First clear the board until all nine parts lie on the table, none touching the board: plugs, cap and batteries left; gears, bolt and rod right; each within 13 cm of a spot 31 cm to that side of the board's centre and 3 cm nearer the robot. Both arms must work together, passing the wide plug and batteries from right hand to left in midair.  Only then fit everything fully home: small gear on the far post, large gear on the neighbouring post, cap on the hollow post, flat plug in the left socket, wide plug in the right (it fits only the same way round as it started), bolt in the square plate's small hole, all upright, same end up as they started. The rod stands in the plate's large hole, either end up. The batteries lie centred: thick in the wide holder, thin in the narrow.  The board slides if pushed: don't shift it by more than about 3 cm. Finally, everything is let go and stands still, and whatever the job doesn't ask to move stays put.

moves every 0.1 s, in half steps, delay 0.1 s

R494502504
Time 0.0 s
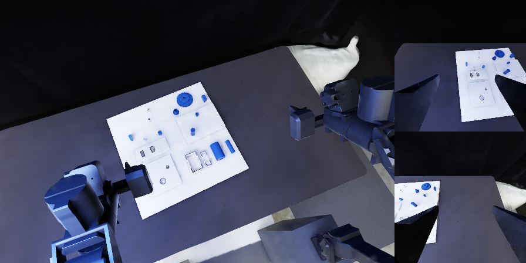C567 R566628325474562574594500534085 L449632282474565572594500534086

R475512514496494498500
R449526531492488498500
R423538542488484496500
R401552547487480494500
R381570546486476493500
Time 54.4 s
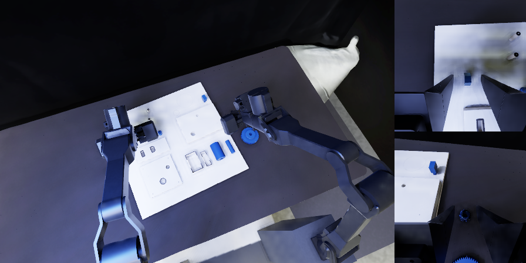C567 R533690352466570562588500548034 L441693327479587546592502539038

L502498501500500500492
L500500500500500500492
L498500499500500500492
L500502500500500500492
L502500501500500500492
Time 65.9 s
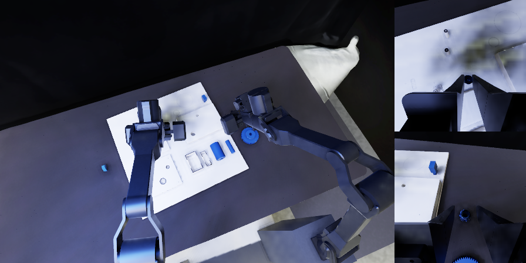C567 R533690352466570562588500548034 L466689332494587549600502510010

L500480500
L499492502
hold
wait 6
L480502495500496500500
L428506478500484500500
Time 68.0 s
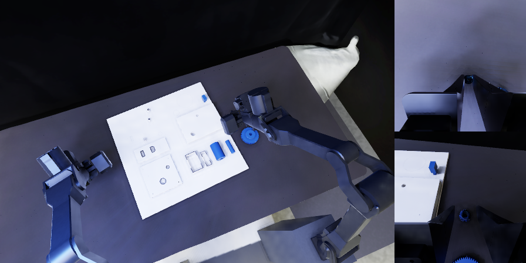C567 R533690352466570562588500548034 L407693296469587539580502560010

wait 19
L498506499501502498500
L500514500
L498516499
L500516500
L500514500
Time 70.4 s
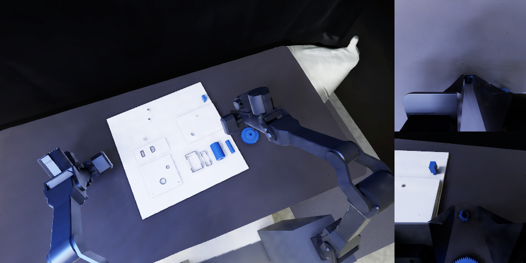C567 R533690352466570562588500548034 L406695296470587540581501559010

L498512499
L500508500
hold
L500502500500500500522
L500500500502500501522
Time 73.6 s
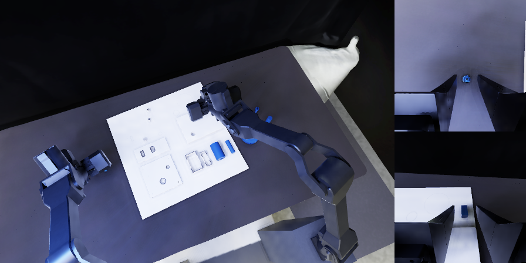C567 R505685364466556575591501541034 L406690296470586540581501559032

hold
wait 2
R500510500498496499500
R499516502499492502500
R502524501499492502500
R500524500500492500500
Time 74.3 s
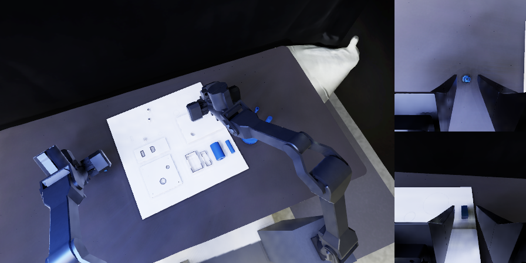C567 R506687365463556574590502544034 L406690296470586540581501559032

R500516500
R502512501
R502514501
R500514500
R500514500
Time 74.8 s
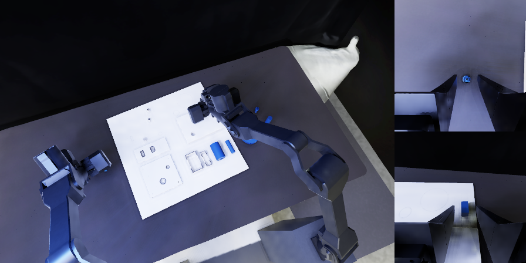C567 R506691365462556573589501545034 L406690296470586540581501559032

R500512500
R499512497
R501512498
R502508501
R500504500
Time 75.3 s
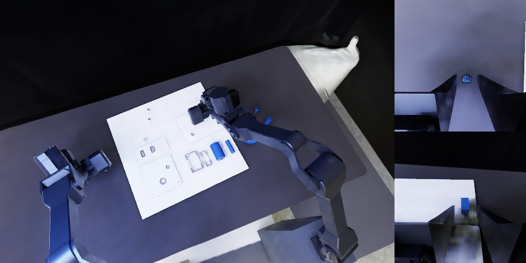C567 R506693365462556573589501545034 L406690296470586540581501559032

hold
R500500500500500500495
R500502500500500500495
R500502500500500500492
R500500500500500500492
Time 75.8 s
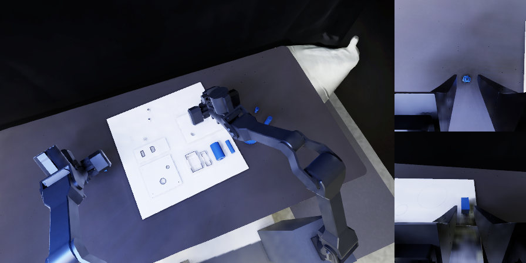C567 R506693365462556573589501545027 L406690296470586540581501559032

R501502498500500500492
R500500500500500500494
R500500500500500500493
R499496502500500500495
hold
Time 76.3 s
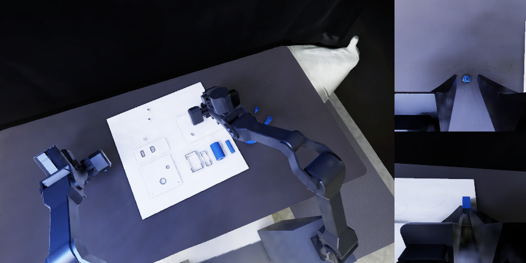C567 R506694365462556573589501545010 L406690296470586540581501559032

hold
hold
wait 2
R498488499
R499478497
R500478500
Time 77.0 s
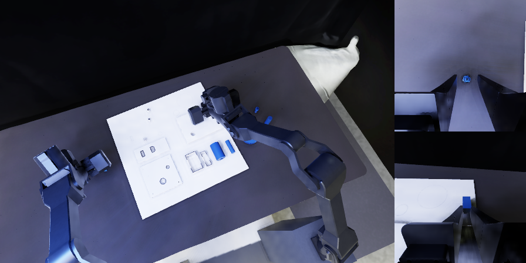C567 R506691365462557573589501545009 L406690296470586540581501559032

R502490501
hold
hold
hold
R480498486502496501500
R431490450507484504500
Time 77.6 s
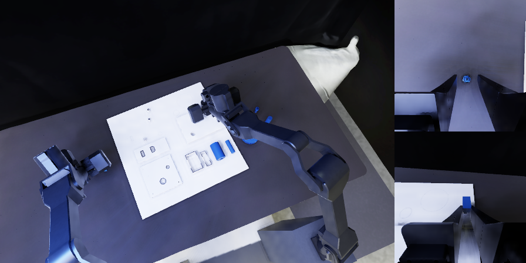C567 R505690364462556573589501546009 L406690296470586540581501559032

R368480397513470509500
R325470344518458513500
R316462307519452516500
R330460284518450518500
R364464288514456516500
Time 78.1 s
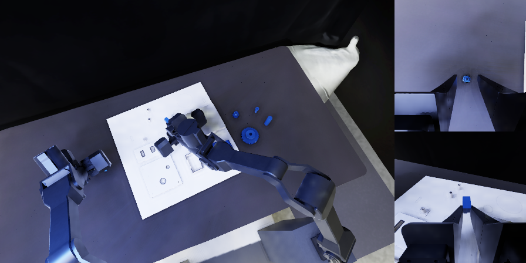C567 R465682325431540561567502575009 L406690296470586540581501559032

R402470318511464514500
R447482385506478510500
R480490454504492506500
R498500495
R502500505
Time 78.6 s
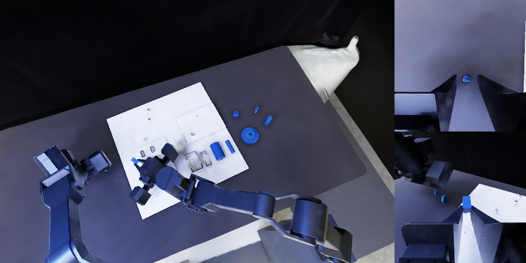C567 R452678299419531549552502585009 L406690296470586540581501559032

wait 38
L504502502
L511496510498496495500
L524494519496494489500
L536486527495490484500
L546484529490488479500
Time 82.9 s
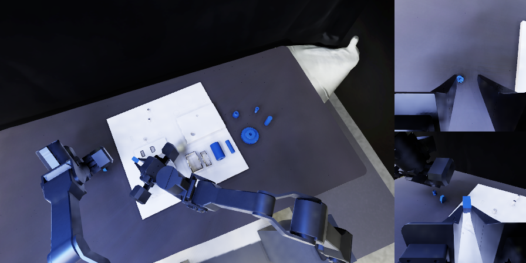C567 R452678300419531550553501585009 L411688300474589537578497562032

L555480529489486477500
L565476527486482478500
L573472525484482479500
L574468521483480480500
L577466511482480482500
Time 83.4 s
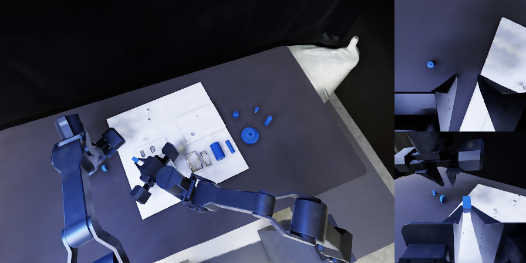C567 R452678300419531550553501585009 L425683306485596524569493572032

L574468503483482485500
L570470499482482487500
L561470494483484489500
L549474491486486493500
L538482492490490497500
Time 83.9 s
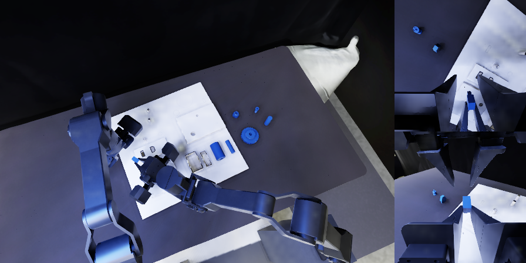C567 R452678300419531550553501585009 L442674306493600507556498583032

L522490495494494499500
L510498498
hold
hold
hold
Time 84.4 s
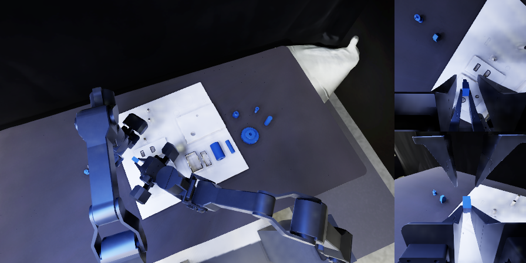C567 R452678300419531550553501585009 L446672306493600503553501585032

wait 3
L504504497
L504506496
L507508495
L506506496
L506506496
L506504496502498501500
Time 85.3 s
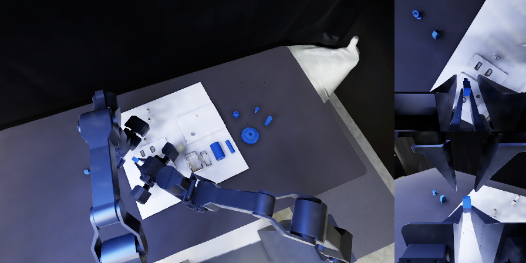C567 R452678300419531550553501585009 L447674304493600502553502585032

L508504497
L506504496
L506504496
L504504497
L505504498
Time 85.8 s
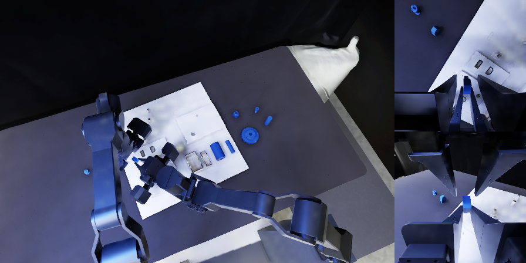C567 R452678300419531550553501585009 L449675303493600503552501585032

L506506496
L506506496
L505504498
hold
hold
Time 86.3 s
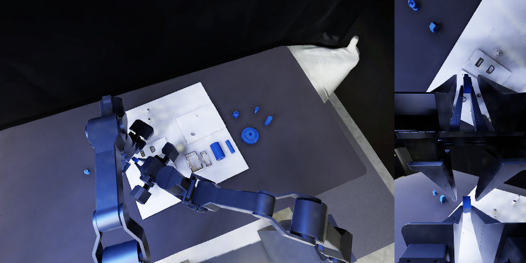C567 R452678300419531550553501585009 L450677303493600503552501585032

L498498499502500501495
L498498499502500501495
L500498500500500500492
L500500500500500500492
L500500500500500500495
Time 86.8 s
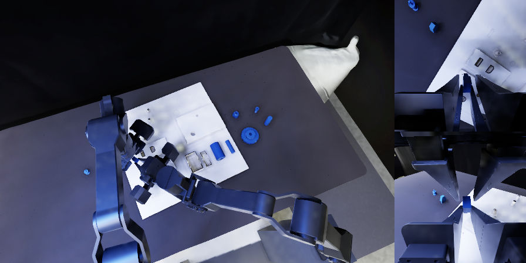C567 R452678300419531550553501585009 L450676303493600503552501585019

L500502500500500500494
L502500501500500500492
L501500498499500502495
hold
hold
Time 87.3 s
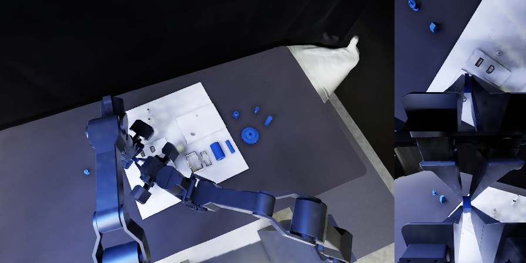C567 R452678300419531550553501585009 L450676303492600503552501585009

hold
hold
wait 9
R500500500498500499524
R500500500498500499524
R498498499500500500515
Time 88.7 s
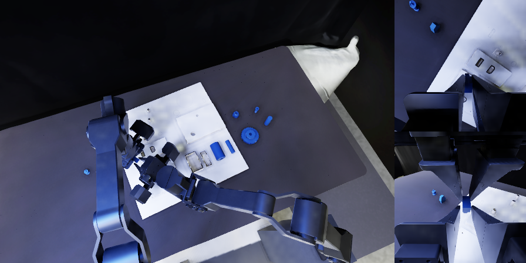C567 R452678300419532550553501585034 L450676303492600503552502585008

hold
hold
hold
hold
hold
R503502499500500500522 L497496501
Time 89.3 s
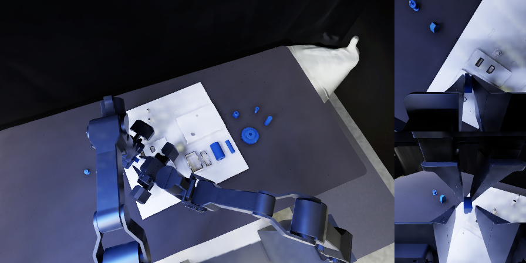C567 R452678300419532550553501585030 L450676303492600503552502585008

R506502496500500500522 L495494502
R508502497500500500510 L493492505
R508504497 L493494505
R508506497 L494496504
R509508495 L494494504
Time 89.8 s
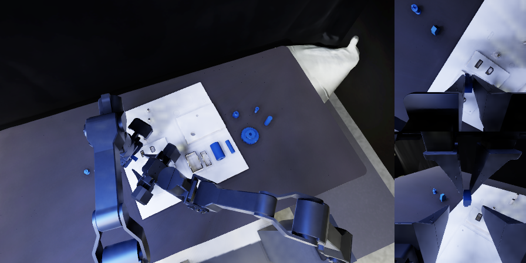C567 R453678299419532550553501585051 L449675303492600503552501586008

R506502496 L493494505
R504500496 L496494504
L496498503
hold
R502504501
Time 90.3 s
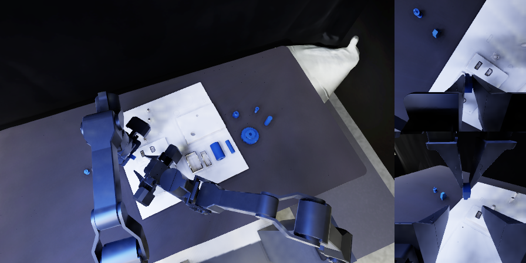C567 R454679298419532550553501585051 L448674304492600503552502586008

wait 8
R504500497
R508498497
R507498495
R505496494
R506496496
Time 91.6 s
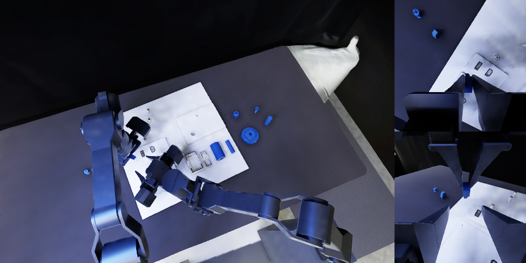C567 R456678298419532550553501585051 L448674304492600503552502585008

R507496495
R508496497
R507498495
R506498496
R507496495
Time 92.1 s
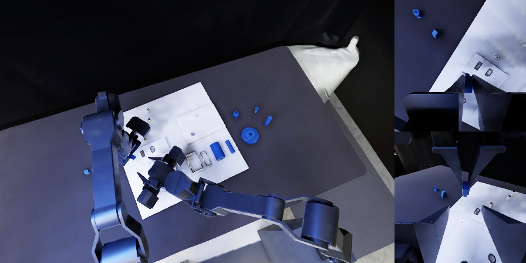C567 R458678297419532550553501585051 L448674304492600503552502585008

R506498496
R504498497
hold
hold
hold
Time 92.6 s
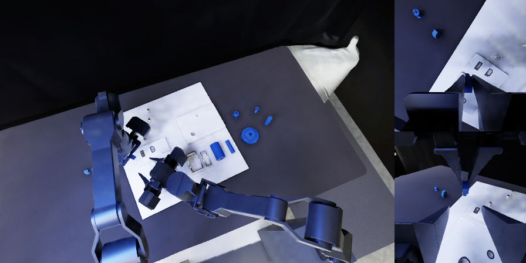C567 R459677296419532550553501585051 L448674304492600503552502585008

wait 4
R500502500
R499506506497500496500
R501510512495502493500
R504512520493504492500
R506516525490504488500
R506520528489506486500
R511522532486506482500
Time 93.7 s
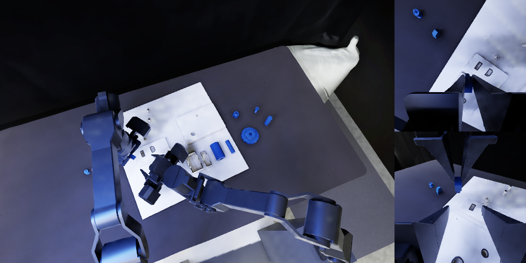C567 R459680300423540550555502583051 L448674304492600503552502585008

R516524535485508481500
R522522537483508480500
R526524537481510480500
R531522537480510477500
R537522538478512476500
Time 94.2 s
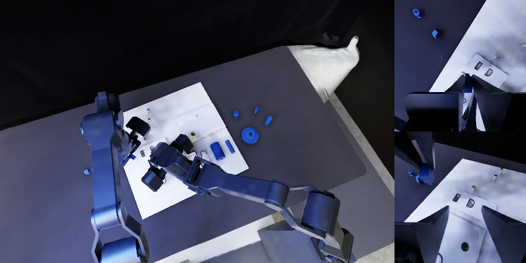C567 R465686309436560548562504578051 L448674304492600503552502585008

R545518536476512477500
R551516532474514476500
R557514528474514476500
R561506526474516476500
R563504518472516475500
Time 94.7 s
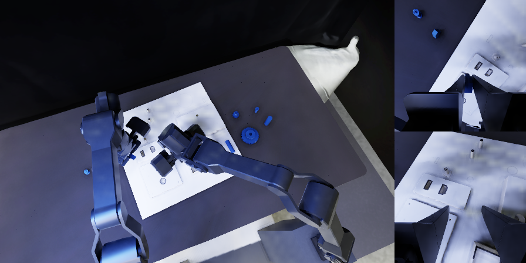C567 R477690317456581539572505569051 L448674304492600503552502585008

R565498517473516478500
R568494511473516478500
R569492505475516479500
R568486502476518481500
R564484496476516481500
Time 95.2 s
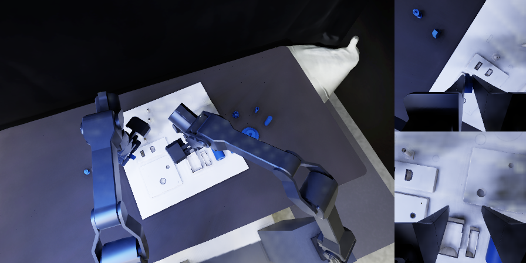C567 R494688320478594524582505557051 L448674304492600503552502585008

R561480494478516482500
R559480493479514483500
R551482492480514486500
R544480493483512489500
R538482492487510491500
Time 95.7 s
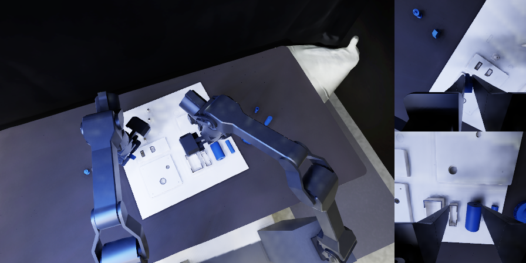C567 R509683319494599508589502545051 L448674304492600503552502585008

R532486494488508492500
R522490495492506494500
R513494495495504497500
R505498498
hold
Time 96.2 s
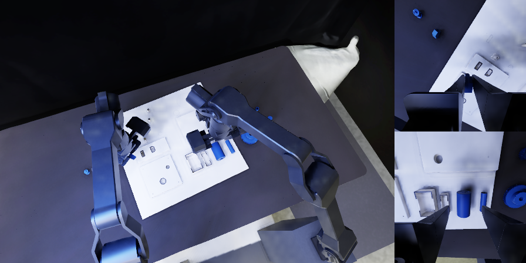C567 R515681317500600501592500540051 L448674304492600503552502585008

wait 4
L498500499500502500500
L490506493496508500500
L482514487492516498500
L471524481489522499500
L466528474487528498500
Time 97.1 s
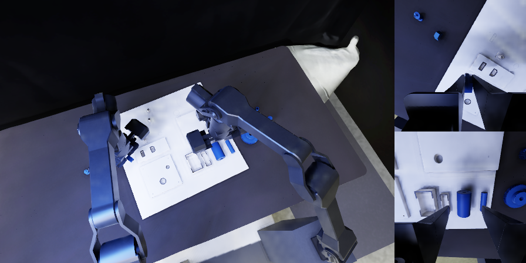C567 R515681317499600501592500540051 L445676303493600501558504581008

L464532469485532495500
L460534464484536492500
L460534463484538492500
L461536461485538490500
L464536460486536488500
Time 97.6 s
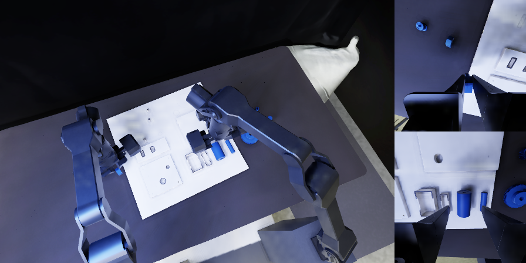C567 R515681317499600501592500540051 L436684295498599490579508560008

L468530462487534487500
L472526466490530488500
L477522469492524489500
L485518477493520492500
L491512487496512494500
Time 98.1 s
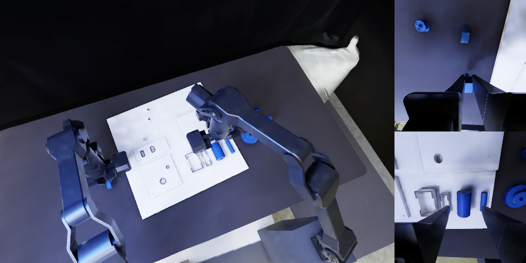C567 R515681317499600501592500540051 L428690286504598481592503538008

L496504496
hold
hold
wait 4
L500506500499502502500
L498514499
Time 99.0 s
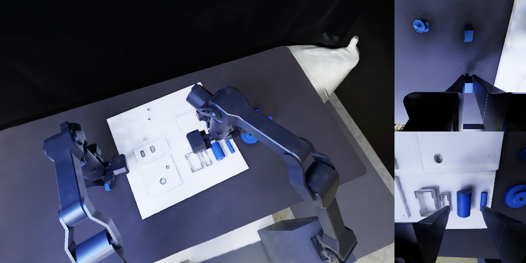C567 R515681317499600501592500540051 L427691285506598480594501534008

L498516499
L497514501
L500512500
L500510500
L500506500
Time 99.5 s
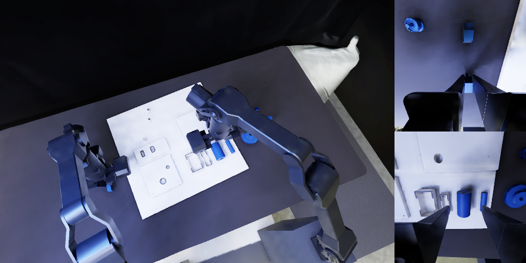C567 R515681317499600501592500540051 L428694285505598480594502534008

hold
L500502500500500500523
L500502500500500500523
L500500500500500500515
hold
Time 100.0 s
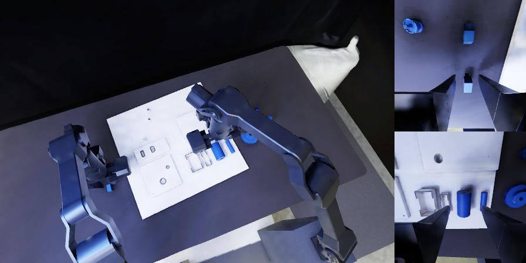C567 R515681317499600501592500540051 L428695285505598480594502534031

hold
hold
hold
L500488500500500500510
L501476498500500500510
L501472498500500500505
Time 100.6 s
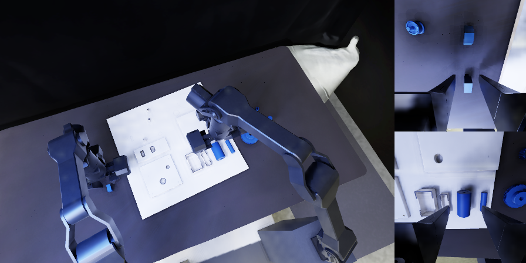C567 R515681317499600501592500540051 L427693286505598481594502534040

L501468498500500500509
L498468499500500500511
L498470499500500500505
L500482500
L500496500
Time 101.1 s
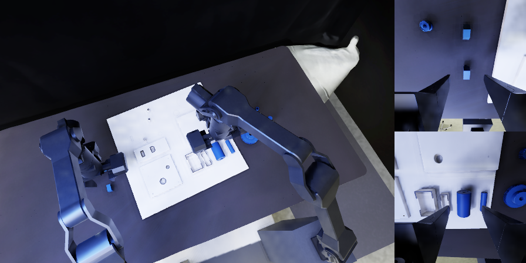C567 R515681317499600501592500540051 L427686285505598480594502534052

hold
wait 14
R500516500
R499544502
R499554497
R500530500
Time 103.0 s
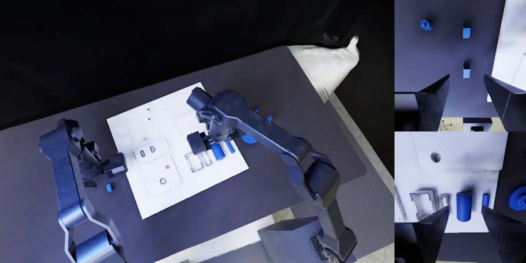C567 R515687317499600501592500540051 L427686285505598480594502534052

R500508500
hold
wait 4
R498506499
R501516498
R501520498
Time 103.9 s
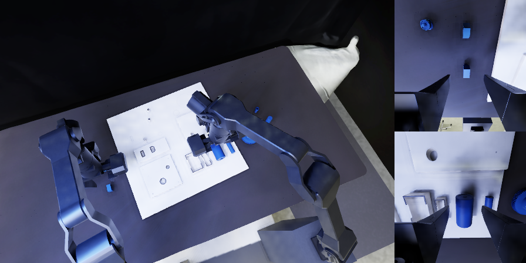C567 R515689317499600501592500540051 L427686285505598480594502534052

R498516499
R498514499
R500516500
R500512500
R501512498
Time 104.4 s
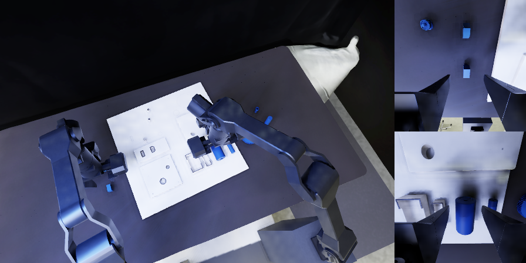C567 R515693317499600501592500540051 L427686285505598480594502534052

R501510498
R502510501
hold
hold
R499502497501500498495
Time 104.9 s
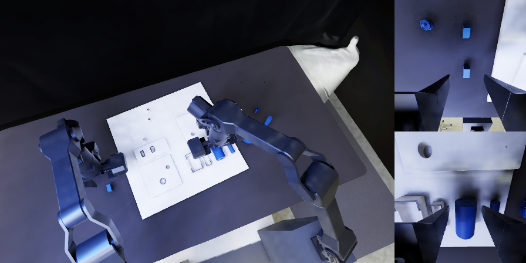C567 R515694317499600501592501540051 L427686285505598480594502534052

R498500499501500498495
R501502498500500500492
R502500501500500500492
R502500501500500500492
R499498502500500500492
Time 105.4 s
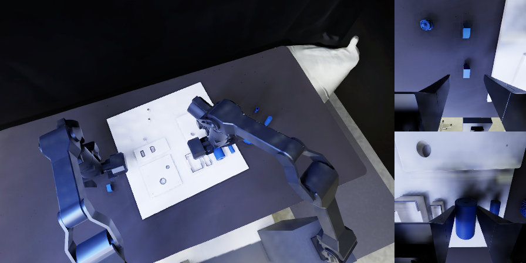C567 R515694317499600501592500540033 L427686285505598480594502534052

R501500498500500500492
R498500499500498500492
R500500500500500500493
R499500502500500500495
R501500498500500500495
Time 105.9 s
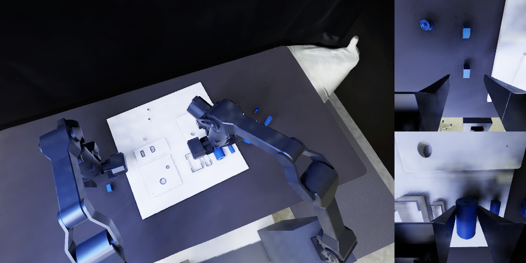C567 R514694317499600501592500540030 L427686285505598480594502534052

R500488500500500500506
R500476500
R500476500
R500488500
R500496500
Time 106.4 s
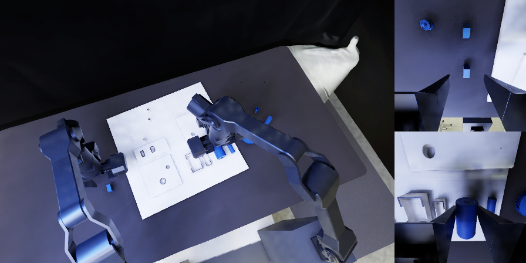C567 R515691317499600501592500540030 L427686285505598480594502534052

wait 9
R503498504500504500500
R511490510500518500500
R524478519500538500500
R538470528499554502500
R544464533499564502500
